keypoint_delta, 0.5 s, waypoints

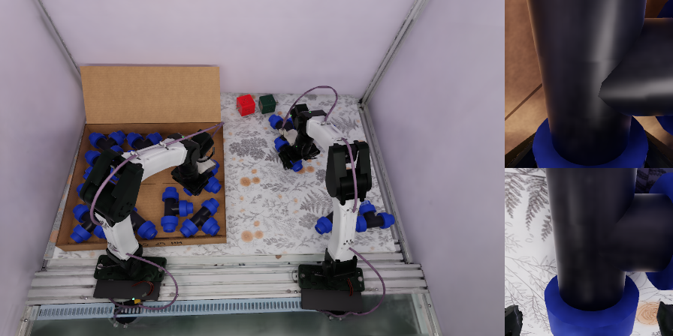R 229 945 573, 0 100 0, 87 0 50, 87. L -137 941 455, -1 100 0, 79 0 -61, 55. Camera 989, 6 87 50, 100 -7 0

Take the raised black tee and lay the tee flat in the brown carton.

R497518503506500500498500496 L499514497486500507510500489
